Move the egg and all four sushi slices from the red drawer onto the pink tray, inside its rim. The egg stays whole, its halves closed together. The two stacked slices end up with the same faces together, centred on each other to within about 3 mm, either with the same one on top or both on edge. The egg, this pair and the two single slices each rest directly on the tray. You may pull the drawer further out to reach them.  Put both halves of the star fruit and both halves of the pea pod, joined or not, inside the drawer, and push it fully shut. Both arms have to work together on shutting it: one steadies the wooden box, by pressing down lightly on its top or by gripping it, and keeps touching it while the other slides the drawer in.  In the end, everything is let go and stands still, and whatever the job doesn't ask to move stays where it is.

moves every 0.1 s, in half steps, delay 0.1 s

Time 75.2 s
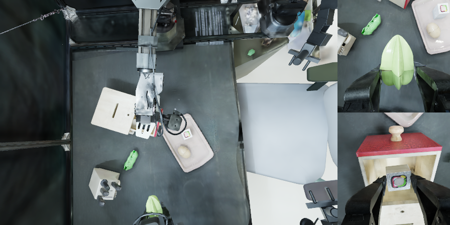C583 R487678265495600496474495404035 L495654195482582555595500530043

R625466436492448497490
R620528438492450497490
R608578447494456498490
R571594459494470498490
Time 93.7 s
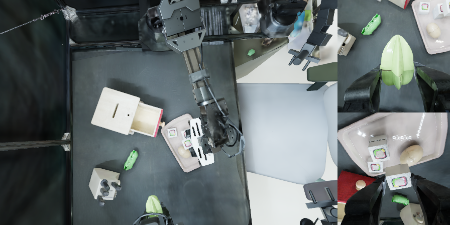C583 R528678241481598492524497403036 L495654195482582555595500530043

R562534468496480498490
R533546482496490498490
R517556487496494498490
R510558495
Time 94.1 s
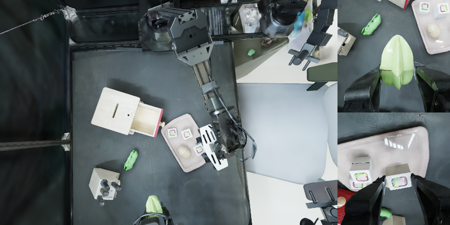C583 R537686236483598490535496406036 L495654195482582555595500530043

R508560499
R506550500
R506540500
R506520500
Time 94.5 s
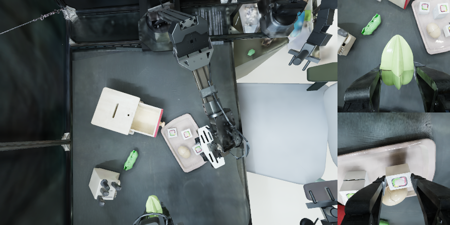C583 R537696236484598489536495407036 L495654195482582555595500530043

R506506500
R506498498500500500514
R506496498498500500508
R508494499
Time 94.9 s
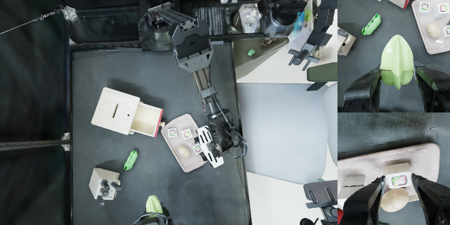C583 R537699236484598489536496407042 L495654195482582555595500530043

R508494499
R508494499
R506494498
R502494498
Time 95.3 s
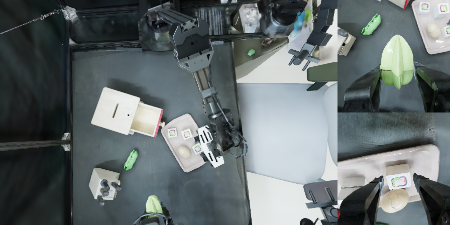C583 R538699236484598489536496407044 L495654195482582555595500530043

R500494498
R500496500
R500496498
R500496498
R500496498
R502494500
R500496500
hold
R500496498
hold
R500496500
hold
R502468500
R502442502
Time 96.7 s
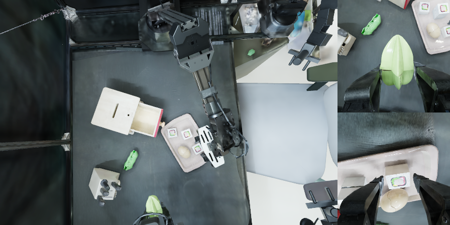C583 R538698236483598489536495407044 L495654195482582555595500530043

R484414497500494498500
R466400494500488498500
R413432484502476498513
R361470475504470496513
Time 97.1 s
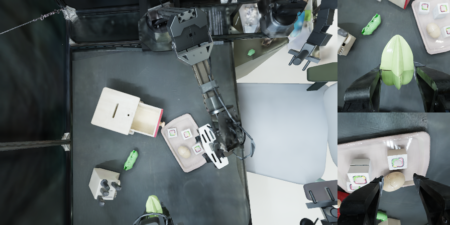C583 R536685237485598489543496410046 L495654195482582555595500530043

R329498473504468496508
R321510478506468498500
R329510481506466498500
R339510485508464497500
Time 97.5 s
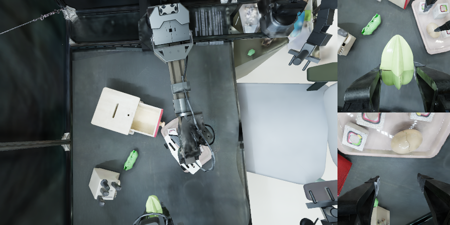C583 R510682231489599488563497422056 L495654195482582555595500530043

R337510483506464496500
R337514479506464494500
R353524484508470497500
R373526487508474497500
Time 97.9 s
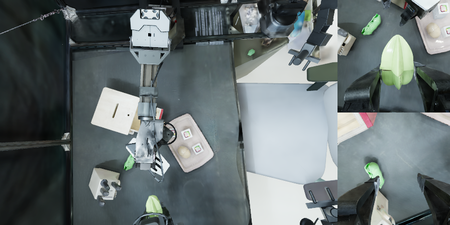C583 R483681228495599488580497440056 L495654195482582555595500530043

R408526490508482497500
R436522494506488496500
R466524498504494498500
R482522499
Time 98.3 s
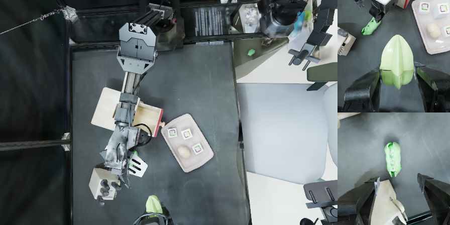C583 R468681226497599490587497450056 L495654195482582555595500530043

R490520501
R490524503
R490522503
R492518501
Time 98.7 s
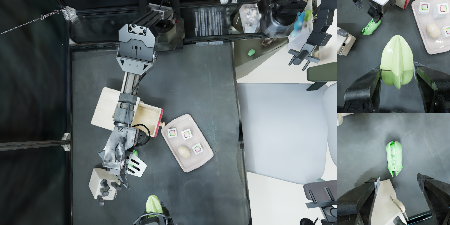C583 R468682226497600490587498451056 L495654195482582555595500530043

R492512501
R494506502
hold
hold
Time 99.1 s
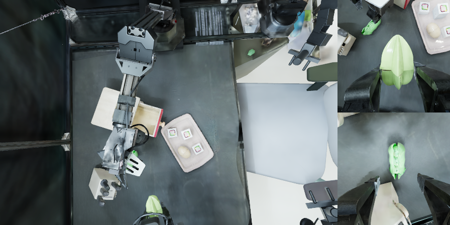C583 R467684226498600492587498450056 L495654195482582555595500530043

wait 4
R496518494502502498500
R499536488504502498500
R497554488506504498500
R493558489506504498500
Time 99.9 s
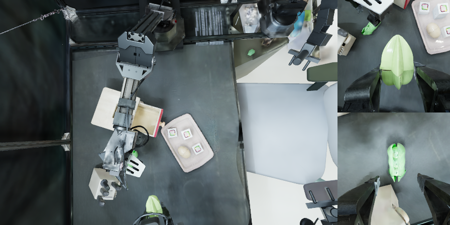C583 R466688225498600493587498450056 L495654195482582555595500530043

R495556492
R494550496
R496542496
R498540500
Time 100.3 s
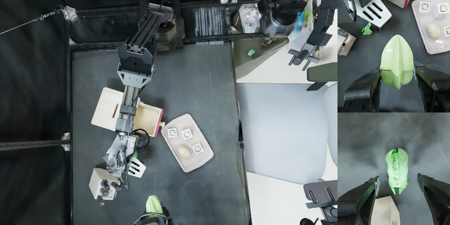C583 R466697223499600494587498450056 L495654195482582555595500530043

R498528502
R500518506
R499510508
R500506506
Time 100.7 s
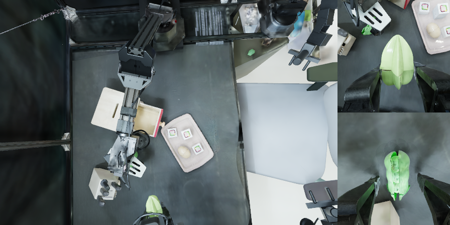C583 R466701223499600494586498450056 L495654195482582555595500530043

R500506506502502500466
R500504506502502500466
R500504506502502500479
R500502504502500500491
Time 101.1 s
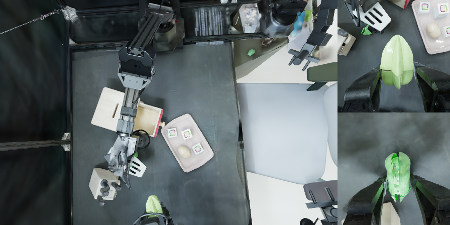C583 R466701223499600494586498449033 L495654195482582555595500530043

R500502504502500500491
R500502504502500500491
R500502504
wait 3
R500476502
R500452502
R511412515502516494490
R519372521499532490490
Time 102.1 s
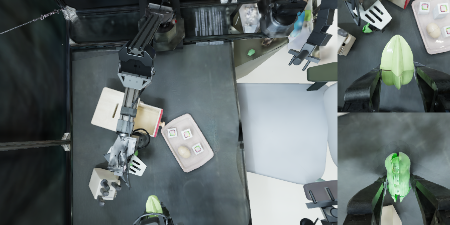C583 R466700226500600499585500448033 L495654195482582555595500530043

R535352542499554484490
R550354561499568480490
R561386582504580474490
R566412591506586470490
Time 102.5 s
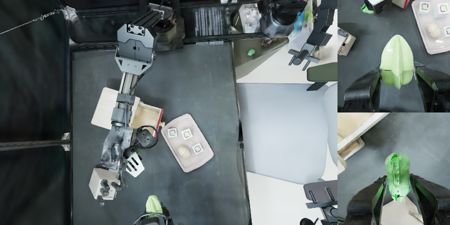C583 R473680235509600502560496420033 L495654195482582555595500530043

R570446595508590468490
R570468597508594466490
R563480584506582470490
R555486572504570474490
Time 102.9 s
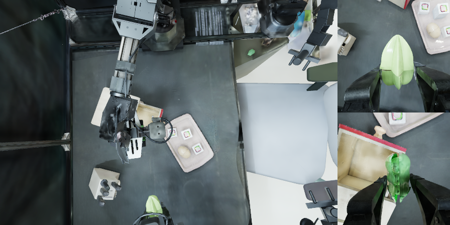C583 R484673253526596500505498400032 L495654195482582555595500530043

R543488549501552480490
R530490532499536486490
R517490511499518492490
R510490499496508496490
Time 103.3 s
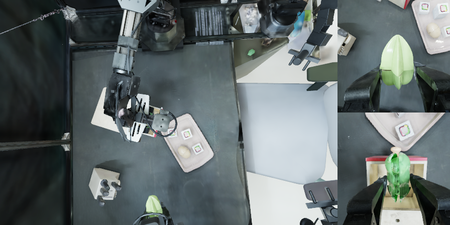C583 R491672263534594494475503403032 L495654195482582555595500530043

R504492494
R503492492
R503492492
R503490492
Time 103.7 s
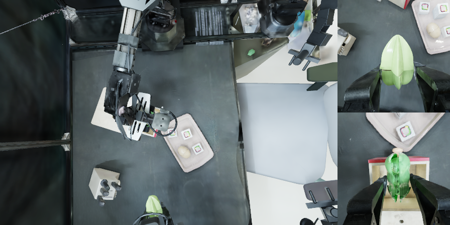C583 R491672264535593493473503404032 L495654195482582555595500530043

R502494494
R502496494
R500496496
R500496496
